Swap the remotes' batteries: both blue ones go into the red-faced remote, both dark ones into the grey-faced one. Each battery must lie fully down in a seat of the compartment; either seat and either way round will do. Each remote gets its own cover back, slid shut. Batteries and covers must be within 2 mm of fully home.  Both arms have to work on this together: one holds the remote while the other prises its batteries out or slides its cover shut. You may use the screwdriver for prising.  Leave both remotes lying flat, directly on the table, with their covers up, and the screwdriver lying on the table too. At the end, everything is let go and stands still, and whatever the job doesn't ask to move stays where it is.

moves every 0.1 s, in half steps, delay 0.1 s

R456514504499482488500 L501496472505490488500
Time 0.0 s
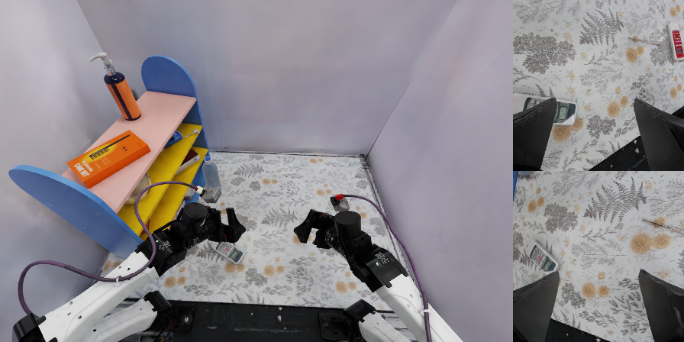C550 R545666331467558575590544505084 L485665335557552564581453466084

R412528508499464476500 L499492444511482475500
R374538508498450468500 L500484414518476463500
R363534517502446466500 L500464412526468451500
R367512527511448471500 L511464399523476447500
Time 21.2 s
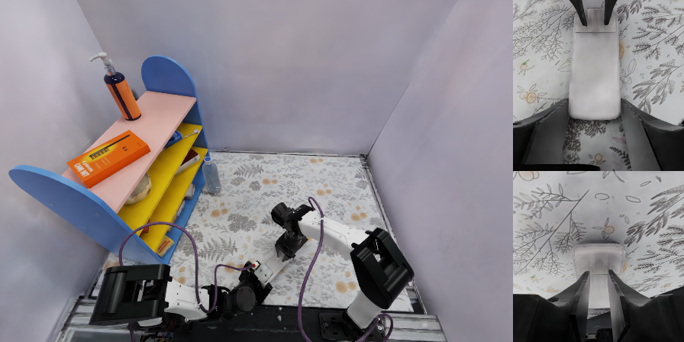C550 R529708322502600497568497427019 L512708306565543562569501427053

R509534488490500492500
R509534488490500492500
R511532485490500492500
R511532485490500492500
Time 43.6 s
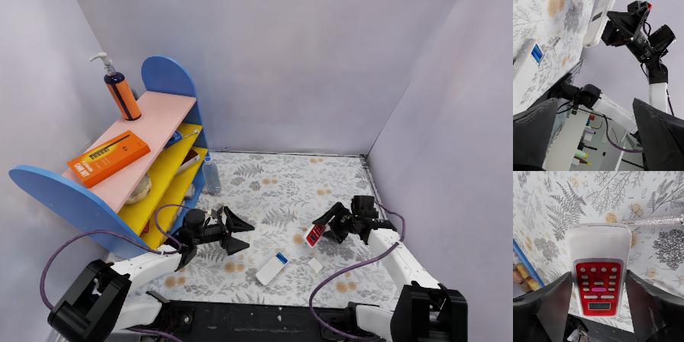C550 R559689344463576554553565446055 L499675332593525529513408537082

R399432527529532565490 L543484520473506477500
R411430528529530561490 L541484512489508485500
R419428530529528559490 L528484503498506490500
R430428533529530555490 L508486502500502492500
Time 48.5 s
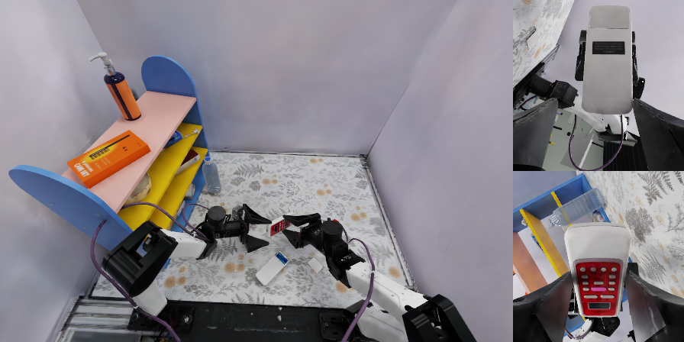C550 R530681344448540576496587452055 L515679335596519519507414550082

L511482517508496496500
L509484516506498496500
L504490510
L502496506
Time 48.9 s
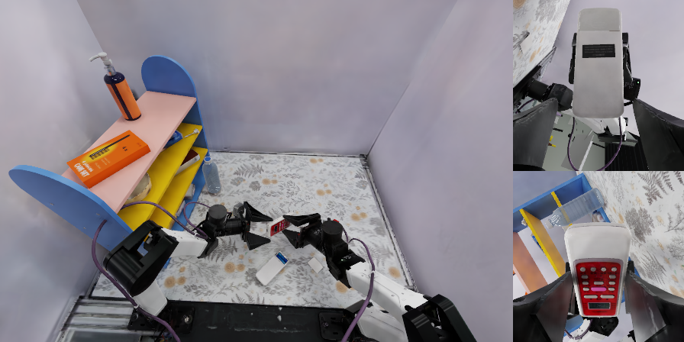C550 R530681344448540576496587452055 L517676337596516520505412548082

hold
hold
hold
hold
L500500500500500500460
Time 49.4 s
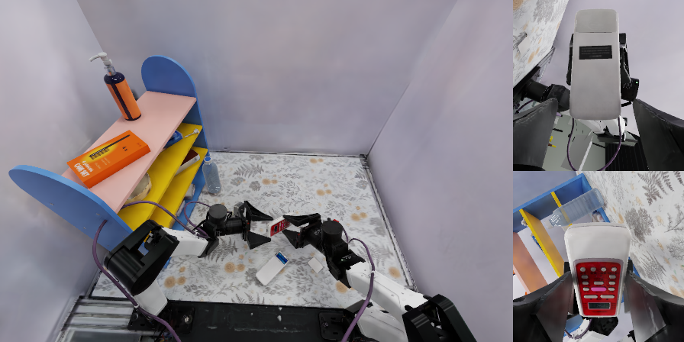C550 R530681344448540576496587451055 L517676337596516521504412548082

L500500500500500500460
L500500498500500500470
L500500498500500500488
L500500500500500500488
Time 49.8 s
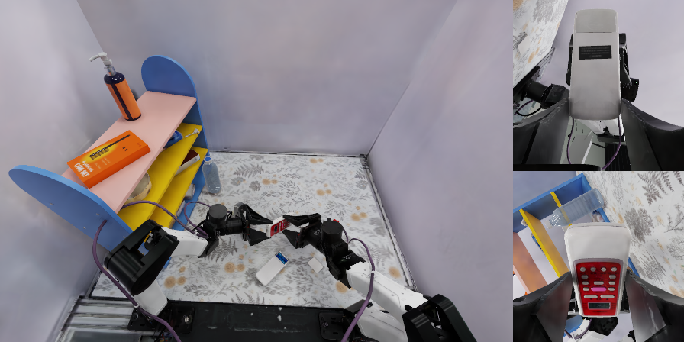C550 R530681344448540576496587451055 L517676337596516521504412548053

L498500500500500500488
R500500500500502502530
R500498500500502502530
R500498500500502502526
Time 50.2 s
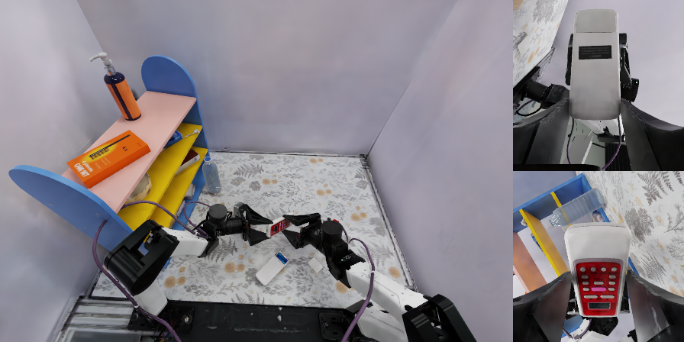C550 R530681344448540576496587452070 L517676337596516521504412548053

hold
hold
hold
hold
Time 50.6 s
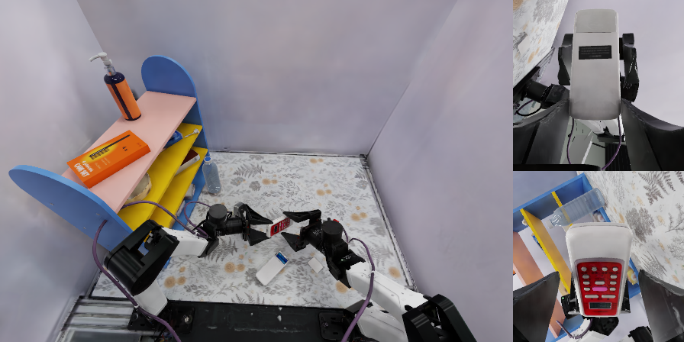C550 R530681344448539576496587452083 L517676337596516521504412548053

R515500475496500498500
R528500455492498496500
R537496436492498496500
R542510426486498495500
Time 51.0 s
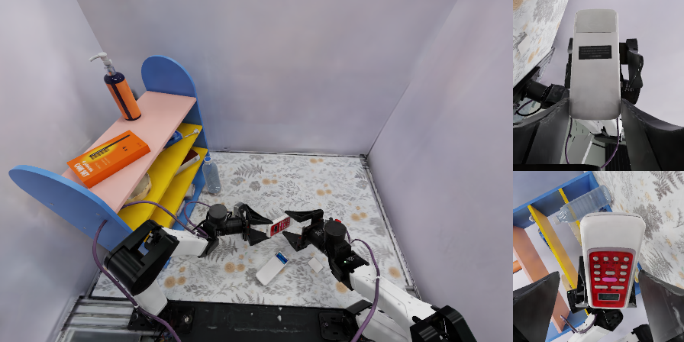C550 R533673342448533579492590457083 L517676337596516521504412548053

R542526424484496493500 L492514494527504513490
R541528430484496491500 L484528493551508526490
R527540447482496491500 L476530491570510535490
R512552461479494489500 L470524493580510538490
